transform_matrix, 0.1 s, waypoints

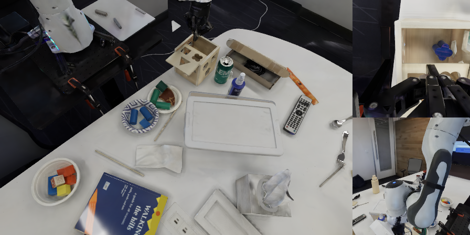R 322 351 181, -1 -1 -100, 100 4 -1, 0. Camera 693 -178 728, -30 34 -89, 74 68 1
matrix: -0.044 0.999 -0.014 0.322 0.999 0.044 -0.011 0.351 -0.010 -0.015 -1.000 0.181; gripper: 0.000

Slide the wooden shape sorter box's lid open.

matrix: -0.041 0.999 -0.008 0.326 0.999 0.041 0.000 0.371 0.000 -0.008 -1.000 0.152
